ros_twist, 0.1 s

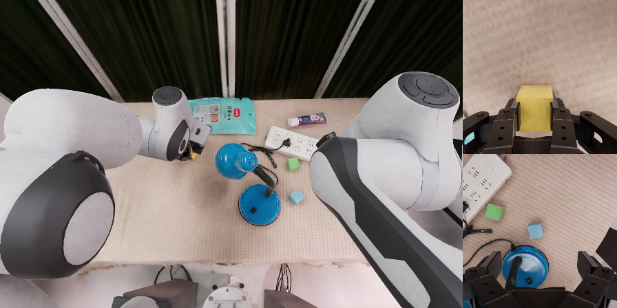R 410 -217 262, 1 1 -100, -86 -51 -1, 79. L 534 192 29, -1 0 -100, -97 26 0, 25. Camera 187 -4 840, 40 6 -92, 10 -99 -2

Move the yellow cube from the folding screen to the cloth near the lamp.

right_twist: {linear: {x: 0.000, y: 0.000, z: 0.000}, angular: {x: 0.00, y: 0.00, z: 0.00}}
right_gripper: {position: 0.079}
left_twist: {linear: {x: 0.000, y: 0.000, z: 0.000}, angular: {x: 0.01, y: -0.01, z: 0.03}}
left_gripper: {position: 0.000}
